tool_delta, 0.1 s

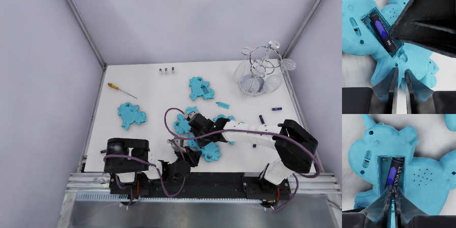R 86 884 337, -25 91 34, 83 2 56, 3. L 71 887 285, 55 29 78, 70 -67 -24, 8. Camera 934, -6 87 49, 100 6 0

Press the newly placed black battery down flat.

R462511518494485498499 L486474498507494512501
